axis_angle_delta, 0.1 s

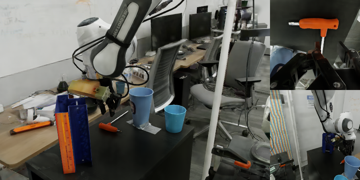R 626 -75 60, 3 -24 -97, 99 11 0, 36. Camera 81 565 475, 51 -78 -36, -83 -55 0

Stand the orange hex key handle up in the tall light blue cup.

position: -0.2 -0.4 -1.8; rotation: 0.43 0.64 0.64 0.6; gripper: 3.6
